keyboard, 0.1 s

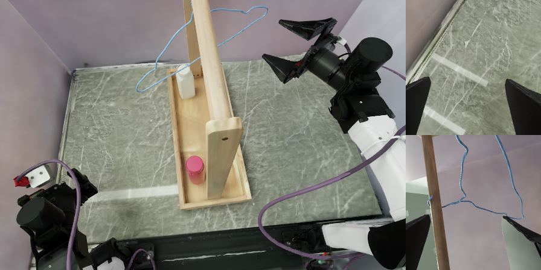R 162 404 407, -68 -1 73, -22 95 -20, 85. L -393 650 126, -49 44 75, 84 0 55, 86. Camera 833, -2 92 40, 100 2 0

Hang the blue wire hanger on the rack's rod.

L> x1
